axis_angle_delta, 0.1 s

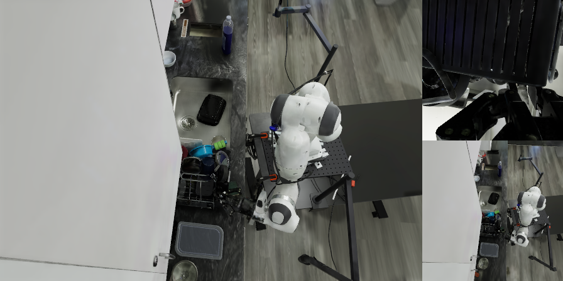R 444 248 174, 85 -50 -16, 49 87 -10, 20. Camera 528 568 1369, -6 -45 -89, -99 11 1

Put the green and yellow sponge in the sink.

position: -2.5 1.2 1.2; rotation: 0.79 0.58 0.20 0.5; gripper: 2.1
